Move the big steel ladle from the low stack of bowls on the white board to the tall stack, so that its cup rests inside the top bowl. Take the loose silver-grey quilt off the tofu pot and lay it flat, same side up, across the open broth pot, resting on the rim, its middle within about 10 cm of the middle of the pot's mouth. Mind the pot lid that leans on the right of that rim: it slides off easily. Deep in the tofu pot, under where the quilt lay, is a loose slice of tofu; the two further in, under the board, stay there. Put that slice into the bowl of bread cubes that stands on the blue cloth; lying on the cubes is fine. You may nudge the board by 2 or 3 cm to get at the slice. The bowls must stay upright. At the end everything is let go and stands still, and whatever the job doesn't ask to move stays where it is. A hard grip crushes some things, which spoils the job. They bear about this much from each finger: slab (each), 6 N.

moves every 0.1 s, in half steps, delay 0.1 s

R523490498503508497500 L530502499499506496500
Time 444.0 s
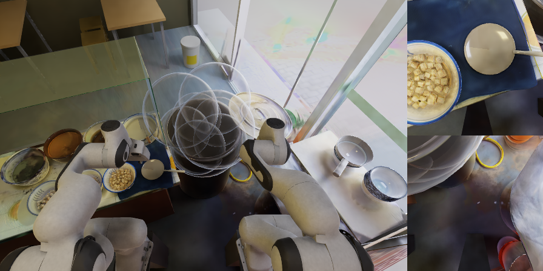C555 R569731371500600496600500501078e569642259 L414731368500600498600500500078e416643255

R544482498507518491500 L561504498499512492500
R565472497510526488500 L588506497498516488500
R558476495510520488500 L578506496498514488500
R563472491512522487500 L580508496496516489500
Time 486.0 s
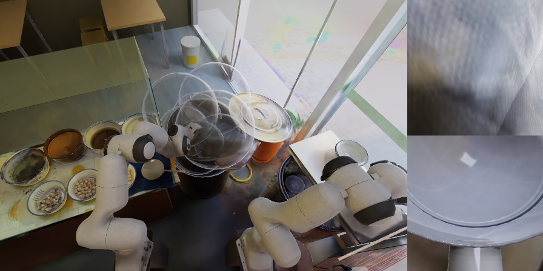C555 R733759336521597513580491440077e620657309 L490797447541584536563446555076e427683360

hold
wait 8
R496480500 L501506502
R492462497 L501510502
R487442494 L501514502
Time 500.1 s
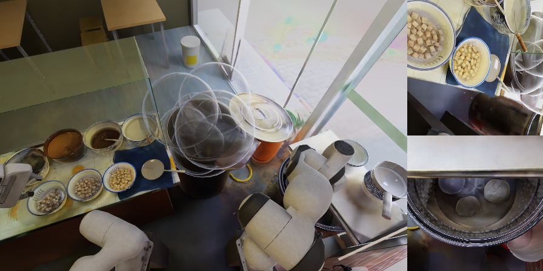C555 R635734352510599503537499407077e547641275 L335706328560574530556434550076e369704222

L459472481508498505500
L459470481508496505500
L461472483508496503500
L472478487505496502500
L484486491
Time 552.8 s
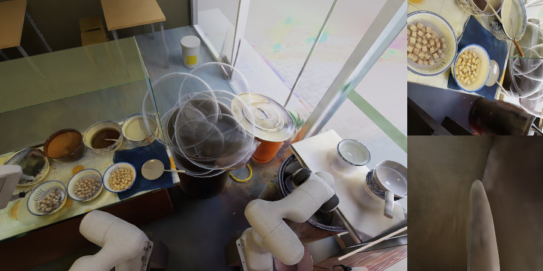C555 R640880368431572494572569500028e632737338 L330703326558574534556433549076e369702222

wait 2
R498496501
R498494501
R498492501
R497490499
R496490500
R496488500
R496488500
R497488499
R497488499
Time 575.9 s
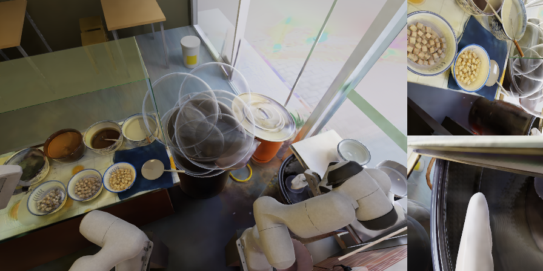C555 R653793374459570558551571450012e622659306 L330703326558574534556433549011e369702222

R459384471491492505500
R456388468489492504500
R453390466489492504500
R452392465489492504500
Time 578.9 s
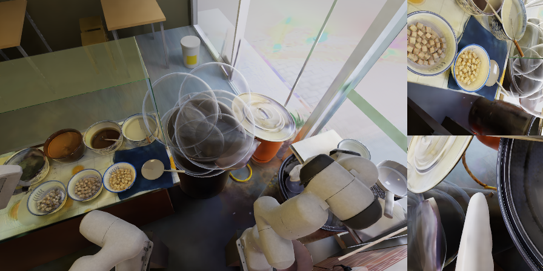C555 R635761373448569549550572452012e591641303 L330703326558574534556433549011e369702222

R420446503493494494500
R418454503496496495500
R415460507
R421466511501500497500
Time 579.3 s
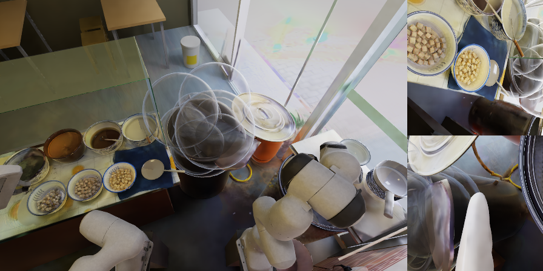C555 R624754374445572543554570453012e578638302 L330703326558574534556433549011e369702222

R414468515
R409468519505502496500
R407468520505502496500
R403468520504502494500
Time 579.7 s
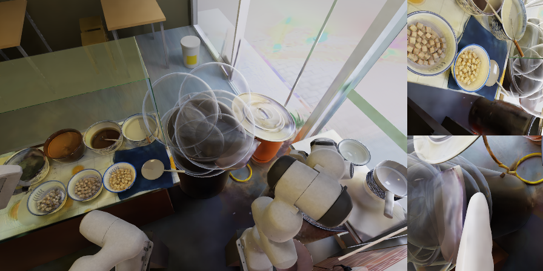C555 R612751377444572541555570454012e567637301 L330703326558574534556433549011e369702222

R403470520504502494500
R401470520504502494500
R400472519505504496500
R400472519505504496500
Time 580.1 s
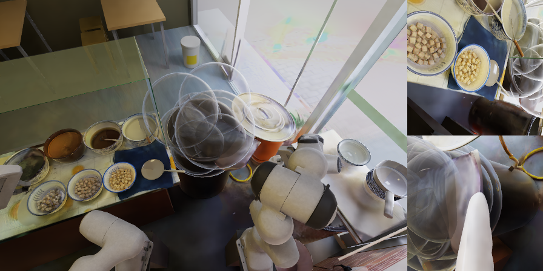C555 R600749380443572540556569455012e558637298 L330703326558574534556433549011e369702222

R400472519505502496500
R402472518505502496500
R403472520505502496500
R403474520507502495500
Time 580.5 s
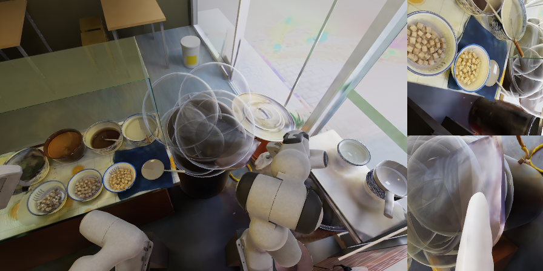C555 R583746384442572538558569456012e547639293 L330703326558574534556433549011e369702222

R403474520507502497500
R404476517507504497500
R406478516507504495500
R407480514507504495500
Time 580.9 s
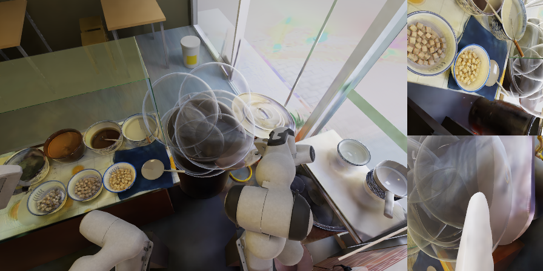C555 R568743388441572536558570458012e540641287 L330703326558574534556433549011e369702222

R408482511506504493500
R408482511507504495500
R409484509507504495500
R408486507507504495500
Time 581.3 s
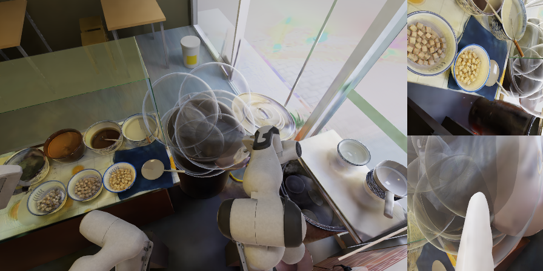C555 R553741390440572534560569459012e536644280 L330703326558574534556433549011e369702222

R410486504507504495500
R407488503509504496500
R406486501509504496500
R406486501509504496500
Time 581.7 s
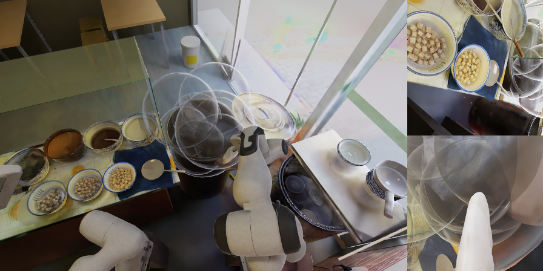C555 R540741390440573533561568460012e534645275 L330703326558574534556433549011e369702222

R435486503507506497500
R434486501508506499500
R430488501508506499500
R416488500508506499500
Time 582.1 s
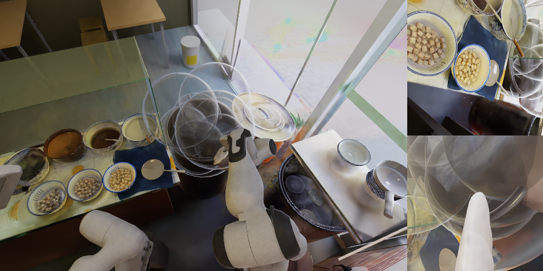C555 R527740389440573532562568461012e533647270 L330703326558574534556433549011e369702222

R432490500508506499500
R426490498508504499500
R423490495509504501500
R414492494509504501500
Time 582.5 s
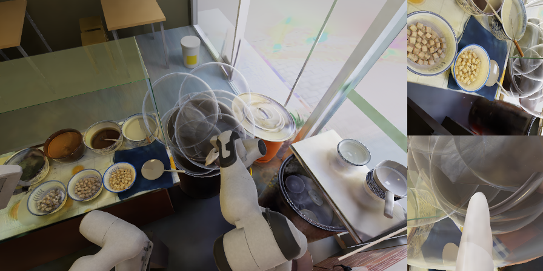C555 R516740387440574531563567462012e533648268 L330703326558574534556433549011e369702222

R431492494508506499500
R426494492506506500500
R422494491507506502500
R412496488507504502500
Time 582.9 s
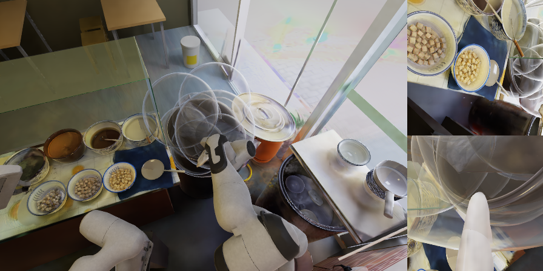C555 R506741385441574531564567462012e533649265 L330703326558574534556433549011e369702222

R428496491507504502500
R424498490505504502500
R420498492504504505500
R410500489504504505500
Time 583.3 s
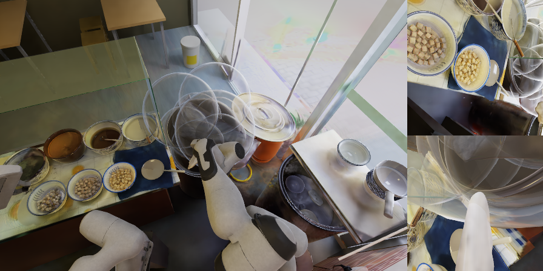C555 R493741383441575531566566464012e532650263 L330703326558574534556433549011e369702222

R424500492504504505500
R420502492502504506500
R415502491503504507500
R407504490501502508500
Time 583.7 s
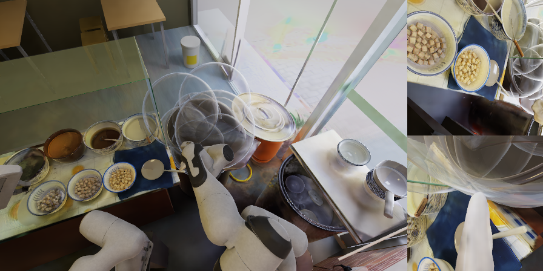C555 R483741380442575531567566466012e531651263 L330703326558574534556433549011e369702222

R423502495501504508500
R422502497499504509500
R420502498499504509500
R411502497499504509500
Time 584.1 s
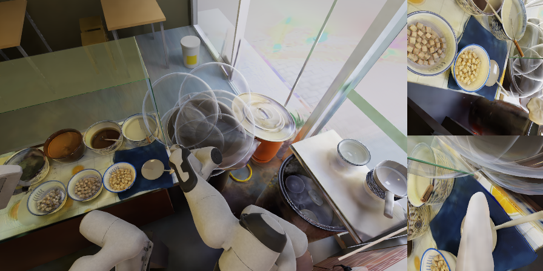C555 R469742377442575531568566467012e529651264 L330703326558574534556433549011e369702222

R425500499499504509500
R422500497499504509500
R417500495501504508500
R410500493501504508500
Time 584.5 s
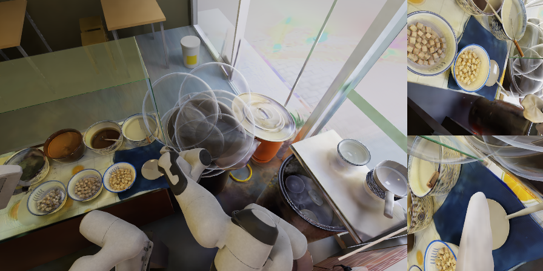C555 R457744374441575529568566468012e525653266 L330703326558574534556433549011e369702222

R423498495501504508500
R422498497500504506500
R420500498502504506500
R414504498501504504500
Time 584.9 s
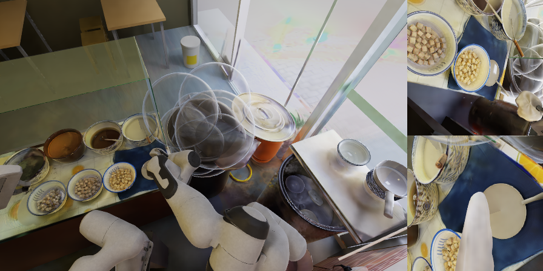C555 R445744372439575527567567468012e522655268 L330703326558574534556433549011e369702222

R406508499
R403514503504504500500
R413516507507504497500
R414524509509504495500
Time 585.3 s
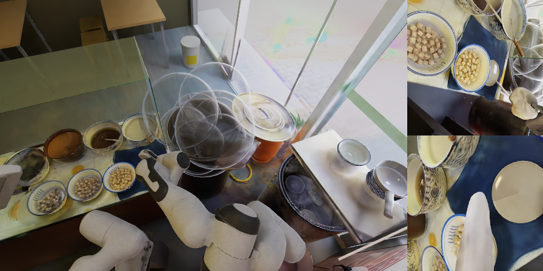C555 R431744369436573524566568467012e517658270 L330703326558574534556433549011e369702222

R411528512509504495500
R424526514509504495500
R418530516507504495500
R415532519507504495500
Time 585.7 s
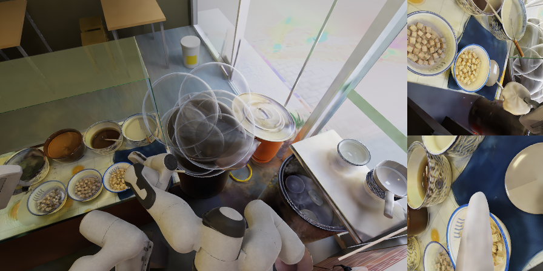C555 R419747368437574525567568468012e510665269 L330703326558574534556433549011e369702222

R430526518505504496500
R424530520505502496500
R418532520
R432528519
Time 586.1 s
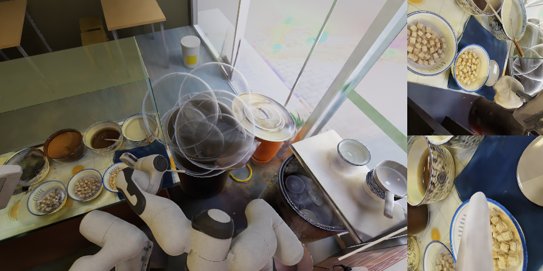C555 R410750368438574525567567469012e505671270 L330703326558574534556433549011e369702222

R430528518
R432530517
R433528515504500499500
R448522515
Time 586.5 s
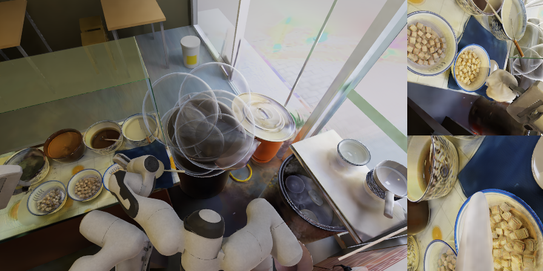C555 R400753369438574525568567469012e499678272 L330703326558574534556433549011e369702222

R454520515
R459518516
R463516514
R464514512
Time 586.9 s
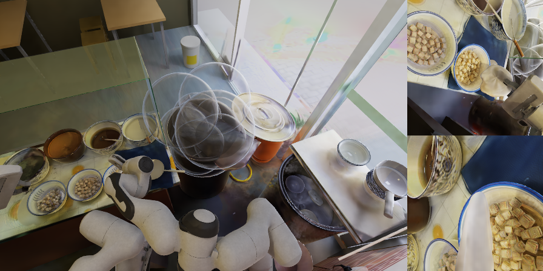C555 R395755369438574526568567470012e496683274 L330703326558574534556433549011e369702222

R468514512
R470514511
R470512511501500497500
R472512511
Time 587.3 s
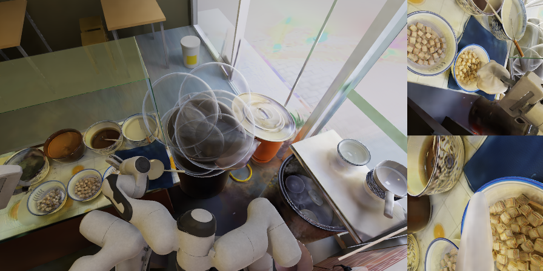C555 R392756370438575526568567470012e495686275 L330703326558574534556433549011e369702222

R475510512
R481510512
R487508511
R491508510
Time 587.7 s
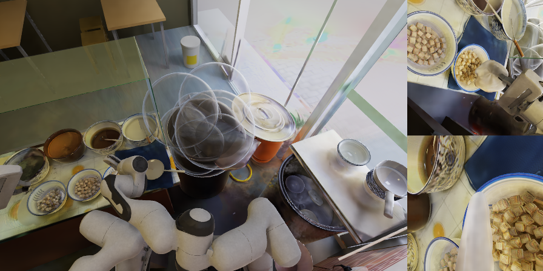C555 R390757370439575525569566470012e494688276 L330703326558574534556433549011e369702222

R490506508
R490506508
R492506507
R494504507
